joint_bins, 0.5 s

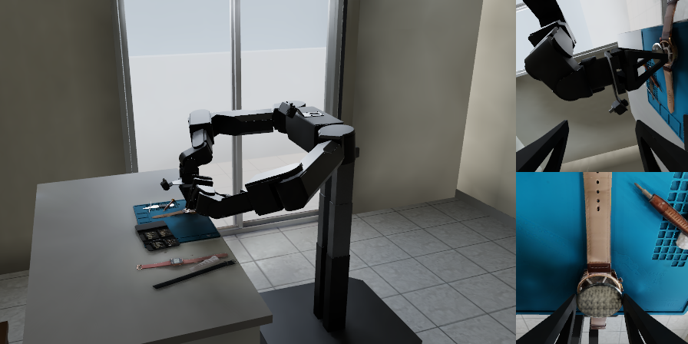R joints -84 19 95 -95 -106 -75 68, 562 -64 35, -1 0 -100, 2 -100 0, 48. L joints 85 -45 -110 88 -19 31 39, 573 77 155, 0 -100 -8, 26 8 -96, 66. Torso joints 120. Base. Camera 899 1686 805, -30 -89 -34, -95 32 0

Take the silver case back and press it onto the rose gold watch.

132 128 128 128 130 130 124 109 128 128 128 128 128 128 128 169 128 128 128 128
